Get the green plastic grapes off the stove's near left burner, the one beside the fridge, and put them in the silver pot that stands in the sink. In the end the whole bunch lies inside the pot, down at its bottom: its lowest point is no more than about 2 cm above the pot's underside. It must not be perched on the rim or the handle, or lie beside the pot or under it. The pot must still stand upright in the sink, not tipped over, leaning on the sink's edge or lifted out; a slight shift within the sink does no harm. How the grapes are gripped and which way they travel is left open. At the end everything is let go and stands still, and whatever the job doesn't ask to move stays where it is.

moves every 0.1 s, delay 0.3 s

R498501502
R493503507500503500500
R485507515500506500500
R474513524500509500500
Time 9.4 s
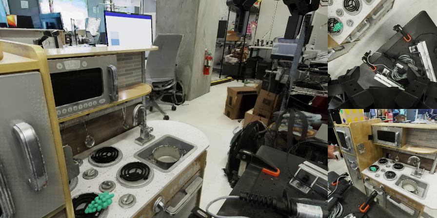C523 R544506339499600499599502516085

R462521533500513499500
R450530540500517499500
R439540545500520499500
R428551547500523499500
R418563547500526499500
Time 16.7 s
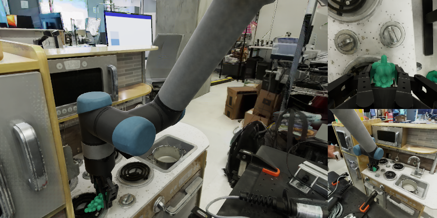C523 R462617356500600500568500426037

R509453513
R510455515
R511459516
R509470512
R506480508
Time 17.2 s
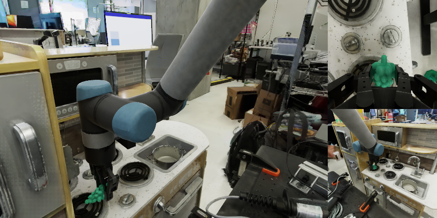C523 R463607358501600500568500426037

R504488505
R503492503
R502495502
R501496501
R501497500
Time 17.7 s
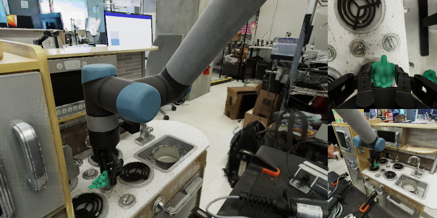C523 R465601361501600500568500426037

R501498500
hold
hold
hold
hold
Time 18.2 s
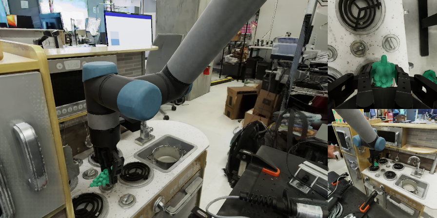C523 R466600361501600500568500426037

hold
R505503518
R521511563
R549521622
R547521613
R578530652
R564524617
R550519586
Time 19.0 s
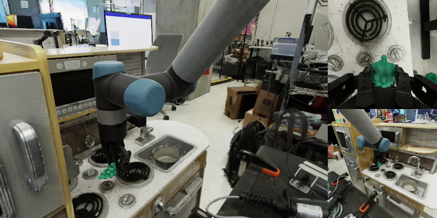C523 R473603382500600501568500427037

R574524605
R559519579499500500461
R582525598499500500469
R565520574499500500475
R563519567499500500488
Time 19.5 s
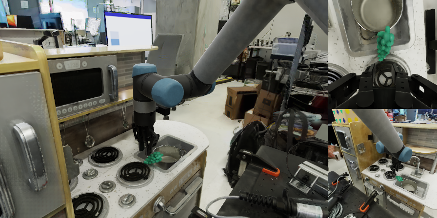C523 R492609414500600501568500427019

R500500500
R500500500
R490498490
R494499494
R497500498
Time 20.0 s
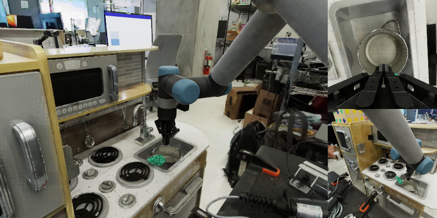C523 R504612427501600500568500426002

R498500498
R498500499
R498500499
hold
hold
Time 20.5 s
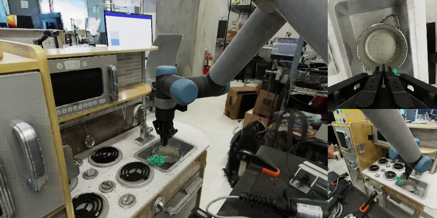C523 R503611427501600500568499426002

hold
hold
hold
R499499496501501500540
R498499491501502500540
R497499491501502500540
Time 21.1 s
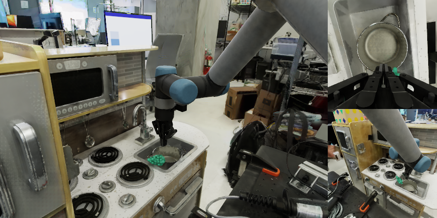C523 R503612426500600499568499427002

R497499489501503500540
R497498488501503500540
R497498487500503500540
R497498488500503500530
R497499489500502500529
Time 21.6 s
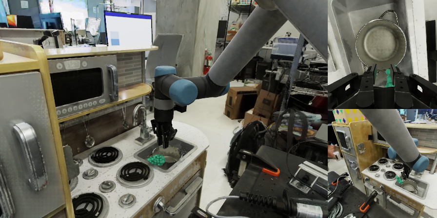C523 R502611423500600500566500425041

R497499489500502500523
R497499490501502500511
R497499490
R497499491
R498499492500502500500
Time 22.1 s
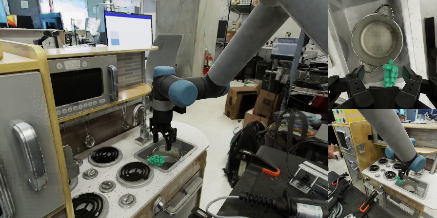C523 R501611420500600500564500423070

R498499493
R499499494
R499499494
R499499494500501500500
R499499495
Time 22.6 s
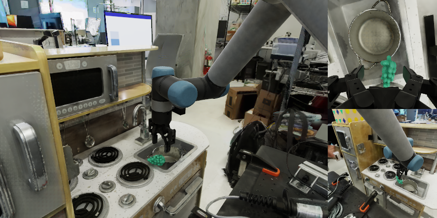C523 R500611418500600500563500422071

R499499495
R499499495501501500500
R499499496
R499499496
R499499497500501500500
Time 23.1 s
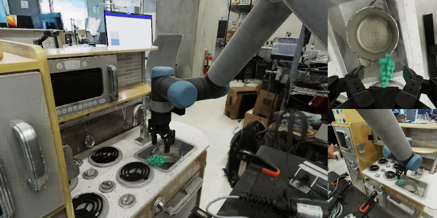C523 R500611416500600500562500422071

R500499497
R500500497
R500500496
R499500496500501500500
R499500495
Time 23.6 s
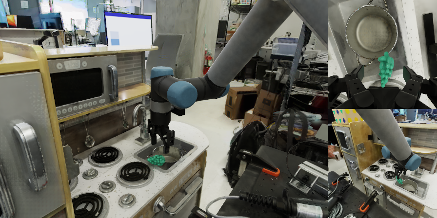C523 R499611415500600500562500421071

R499499496
R500499497
hold
hold
hold
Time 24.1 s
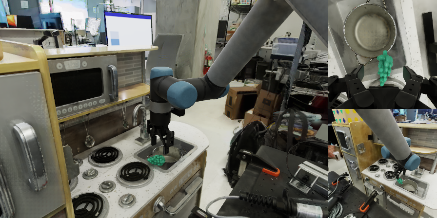C523 R499611414500600500561500421071

hold
R500505499500502500500
R499511498500503500500
R499516497500505500493
R499521496500505500493
R500524496500504500493
R500526496
R501527497
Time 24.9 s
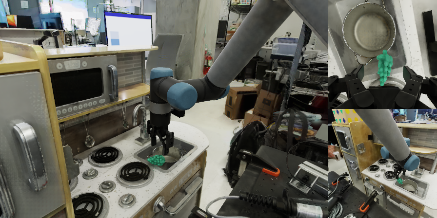C523 R499612414500600501559501419071

R501528497
R501526498
R501524499
R500520499
R500517500
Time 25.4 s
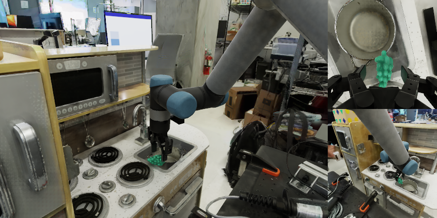C523 R499619413500600501557501418064

R500514500
R500511500
R500509500500500500460
R500507500500500500460
R500506500499500500460
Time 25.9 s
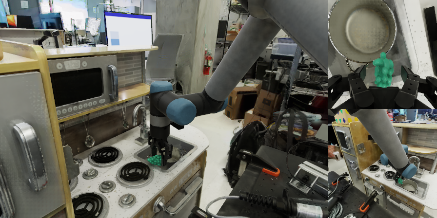C523 R499623413500600501557501418064

R500505500
R501504499499500500460
R501504500499500500461
R501504499499500500466
R501504499499500500466
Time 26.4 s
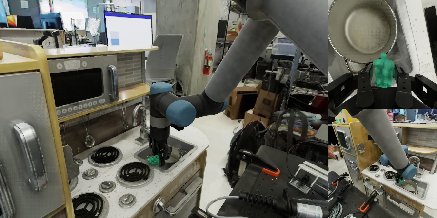C523 R499624413500600501557501418034

R502504498499500499467
R502503498
R502503498
R502503498
R502503498
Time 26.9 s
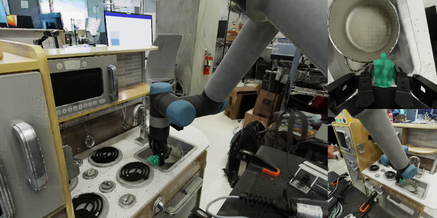C523 R498624413499600501557501418034

R502499498
R502495498
R502487498
R502480499
R503474503
R505471507
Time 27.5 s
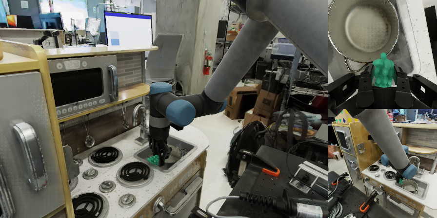C523 R499623413500600500557500418034

R508476512
R510481517
R511487519
R512491521
R512493522
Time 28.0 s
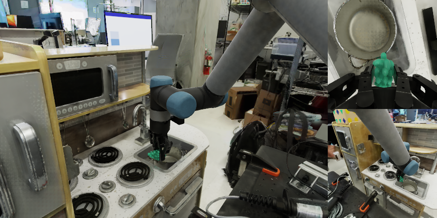C523 R500617414500600500557500418034

R512495522
R512496522
R511498520
R511499519
R510500517
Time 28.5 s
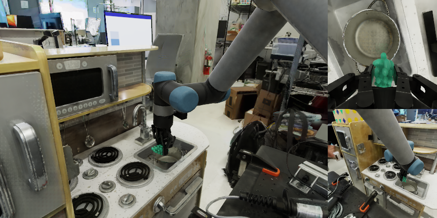C523 R502615420500600500557500418034

R508500513
R508501512
R508501511
R508501510
R507501510
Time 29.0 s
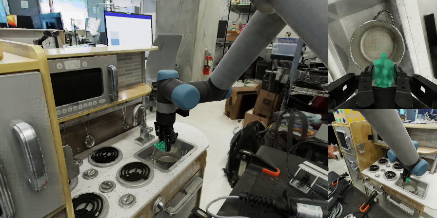C523 R505615425500600500557500418034

R507501509
R507501509
R506501508
R506501508
R506501507
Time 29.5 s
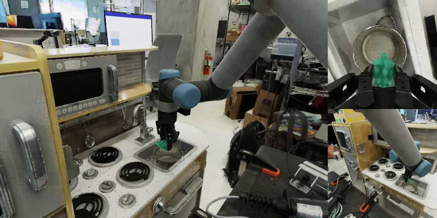C523 R506615428500600500557500418034

R505501506
R505501506
R505501505
R505501505
R505501505
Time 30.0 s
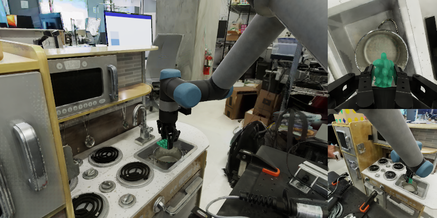C523 R507615430500600500557500418034

R505501505
R505500505
R504500504
R504501504
R504501504
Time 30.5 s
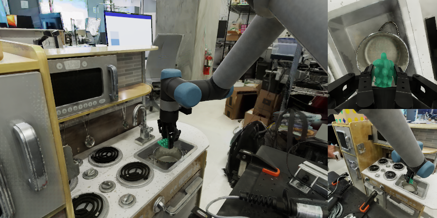C523 R508615431500600500557500418034

R504501505
R505501505
R504501504
R504501503
R503501502
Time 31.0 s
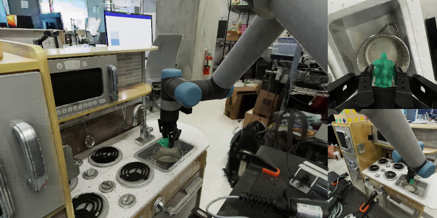C523 R508615432500600500557500418034

R503501502
R503501501
R502501501
hold
hold
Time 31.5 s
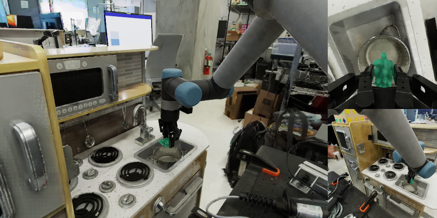C523 R509615432500600500557500418034

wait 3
R500504500
R500509500
R500514500
R500517500
R500518501
R500519501
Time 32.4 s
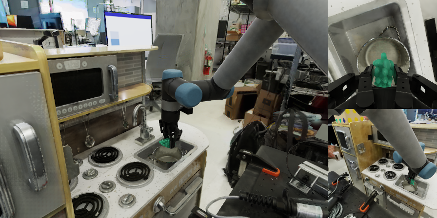C523 R509617432501600500557500418034

R500519501
R500520501
R500520501
R500520501
R500520501
